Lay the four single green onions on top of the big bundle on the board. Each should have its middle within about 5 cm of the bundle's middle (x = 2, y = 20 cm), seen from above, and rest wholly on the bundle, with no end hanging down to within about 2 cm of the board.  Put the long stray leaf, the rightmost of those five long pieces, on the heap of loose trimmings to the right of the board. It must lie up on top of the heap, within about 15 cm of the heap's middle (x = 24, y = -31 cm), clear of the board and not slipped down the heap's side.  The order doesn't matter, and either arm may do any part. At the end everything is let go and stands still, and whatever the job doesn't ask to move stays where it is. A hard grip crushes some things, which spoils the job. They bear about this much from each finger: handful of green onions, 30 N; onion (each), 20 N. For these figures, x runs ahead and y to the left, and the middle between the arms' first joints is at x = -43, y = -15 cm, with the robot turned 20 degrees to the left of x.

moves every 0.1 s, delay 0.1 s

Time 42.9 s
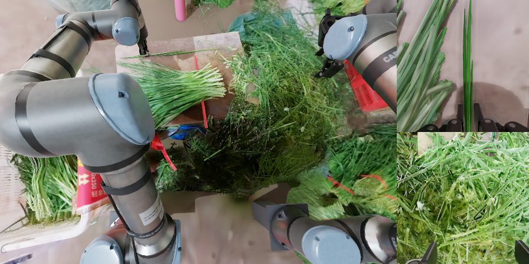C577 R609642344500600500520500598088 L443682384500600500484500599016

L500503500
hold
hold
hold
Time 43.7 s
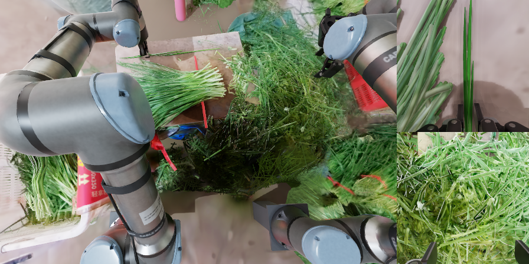C577 R609642344500600500520500598088 L443683384500600500484500599011

L500495501500500500495
L500490502
L499476506
L499462509
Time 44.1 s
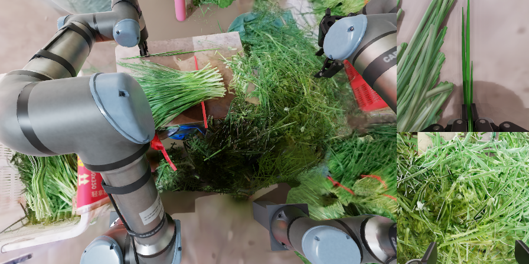C577 R609642344500600500520500598088 L443682384500600499484501599007

L498448512
L498438514
L498439514
L498443513
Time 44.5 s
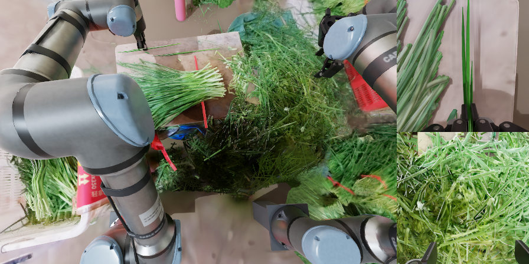C577 R609642344500600500520500598088 L443671386500600500484501599007

L499454510
L499465508
L499476505
L500484504
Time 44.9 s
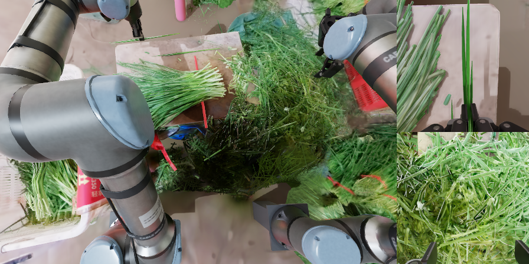C577 R609642344500600500520500598088 L443661389500600500484501599007

L500490502
L500493502
L500495501
L500496501
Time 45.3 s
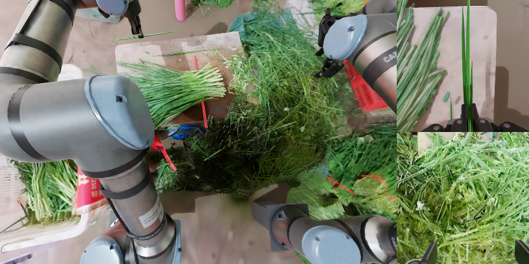C577 R609642344500600500520500598088 L443659389500600500484501599007

L500497501
L500498501
hold
hold
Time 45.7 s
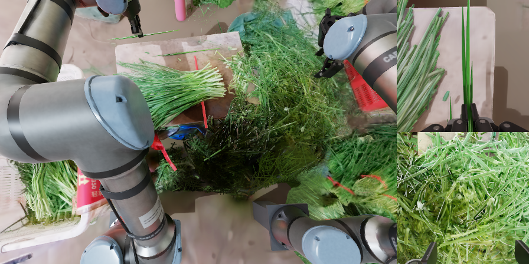C577 R609642344500600500520500598088 L442658389500600500484500599007

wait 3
L502501494
L505501488
L511501471
L517501455500500499500
L525501435500501498500
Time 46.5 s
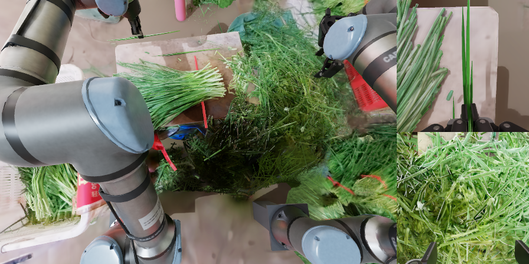C577 R609642344500600500520500598088 L444658385500600500484500599007

L531501420
L535501409500501497500
L538501402500502497500
L538501400500502497500
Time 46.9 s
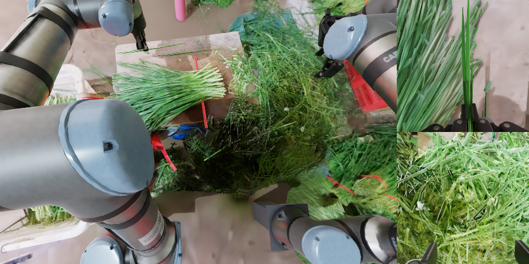C577 R609642344500600500520500598088 L451658367502600500484500599007

L538502399500502497500
L535507408500501497500
L532513417500501497500
L524521438
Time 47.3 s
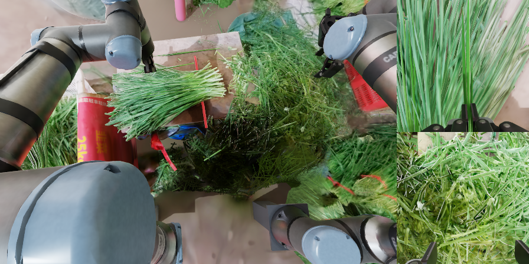C577 R609642344500600500520500598088 L460658344505600500486500599007

L517527456
L510526473
L506524485
L503517492
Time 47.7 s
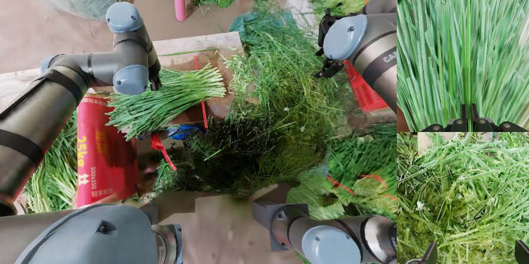C577 R609642344500600500520500598088 L464664334506600501486500599007

L502511496
L501508497
L501505498
L501504498
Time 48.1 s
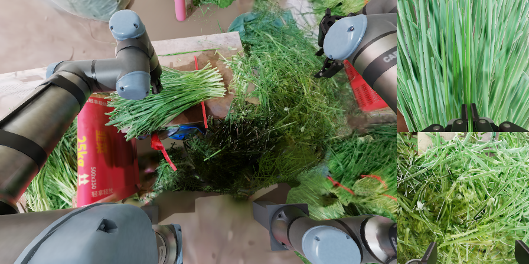C577 R609642344500600500520500598088 L464666333506600501486500599007

L501503498
L501503499
L501502499
hold
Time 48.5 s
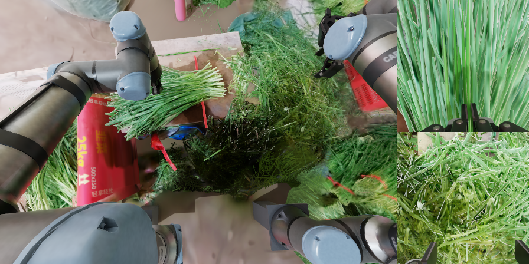C577 R609642344500600500520500598088 L464667333506600500486500599007

hold
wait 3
L500500500500500500509
L500500500500500500509
L500493501500500500509
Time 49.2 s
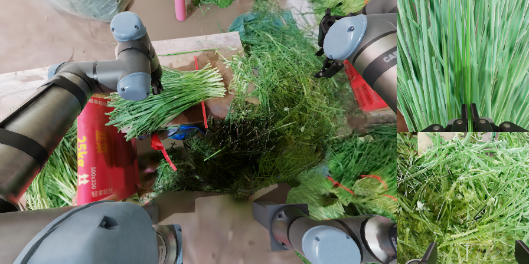C577 R609642344500600500520500598088 L464667333506600500486501599007

L500486501500500500509
L505473514500500500505
L509461528
L518464553501499502500
